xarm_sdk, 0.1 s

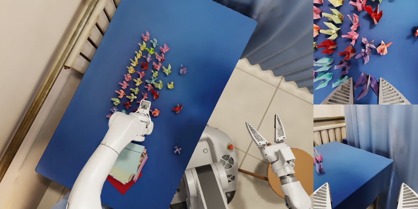R 336 -249 210, 93 2 -38, 3 -100 0, 119. L 432 259 135, 1 0 -100, -45 -89 0, 43. Camera 444 184 1269, 5 0 -100, -21 -98 -1
right.set_servo_cartesian([335.9, -249.0, 210.5, 179.6, -67.9, 1.9])
right.set_gripper_position(843)
left.set_servo_cartesian([432.0, 259.3, 135.4, -179.8, -0.3, -26.8])
left.set_gripper_position(307)

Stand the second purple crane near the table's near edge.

left.set_servo_cartesian([430.7, 259.6, 136.6, -180.0, -0.2, -26.3])
left.set_gripper_position(298)
